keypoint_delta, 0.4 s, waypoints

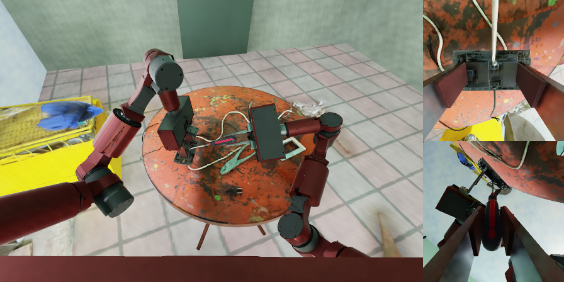R 55 450 404, -97 22 -5, 17 59 -79, 19. L -81 508 427, 15 99 -5, -19 -2 -98, 60. Base. Head 0 49. Camera 590, 0 75 67, 100 0 0

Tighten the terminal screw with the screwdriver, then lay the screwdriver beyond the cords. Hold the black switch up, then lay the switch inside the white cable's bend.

R509494497503512482497489513 L502499500508501539493500460 B500500500 E500500
